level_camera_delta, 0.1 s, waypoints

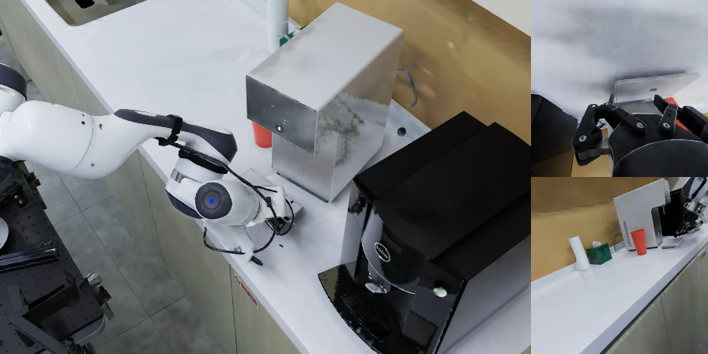R 21 1155 885, 35 76 54, -71 -16 69, 84. Camera 1193, 0 76 65, 100 0 0

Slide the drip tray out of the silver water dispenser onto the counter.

R511508499499500499501
